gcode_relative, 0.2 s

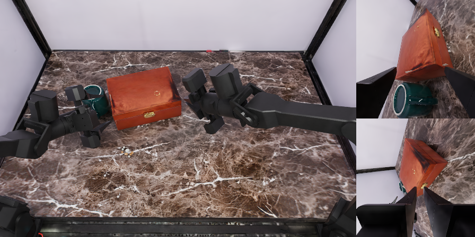R 339 -23 160, 56 62 -55, -36 -42 -83, 11. L 337 238 112, 70 -59 -40, -62 -21 -76, 82. Camera -121 0 721, 58 1 -82, 2 -100 0

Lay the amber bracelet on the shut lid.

T1 G91 G1 X-21.8 Y-24.7 Z4.5 A-0.4 B0.4 C0.0 S11.9
T2 G91 G1 X0.0 Y0.0 Z0.0 A0.0 B0.0 C0.0 S81.8
